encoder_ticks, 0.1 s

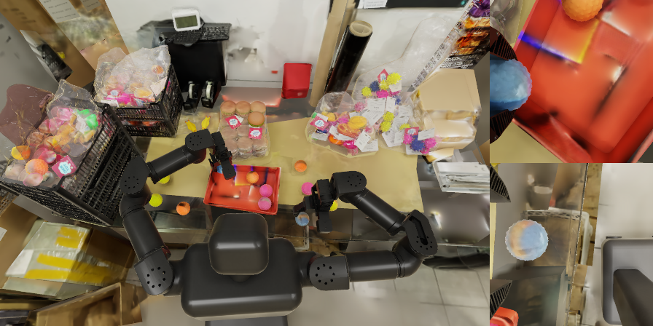R joints -113 -90 113 -130 9 -50 79, 251 -286 95, 0 9 -100, 0 100 9, 82. L joints -99 30 -97 -88 -5 -11 -84, 500 74 107, 11 4 -99, -34 94 0, 46. Camera -96 -15 1198, 49 -2 -87, -6 -100 -1
764,1021,3332,565,2145,1479,2946,82,923,2385,943,1044,1993,1921,1095,46

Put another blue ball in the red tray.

773,1022,3340,566,2172,1483,2926,82,930,2384,938,1043,1984,1924,1105,2
